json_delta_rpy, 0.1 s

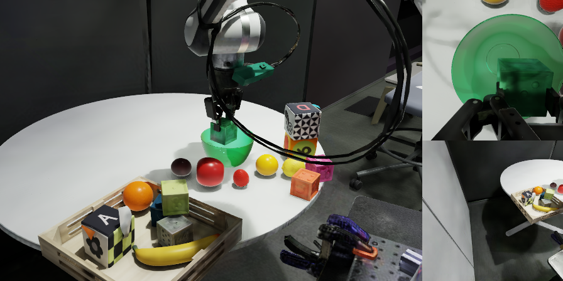R 574 -375 120, 1 2 -100, 19 98 2, 48. Camera 102 525 570, 44 -78 -44, -87 -49 0

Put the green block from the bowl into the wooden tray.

{"arm": {"position": {"x": -4.8, "y": 23.1, "z": 13.5}, "rotation": {"roll": -0.2, "pitch": 0.1, "yaw": 0.3}, "grip": 0.09}}
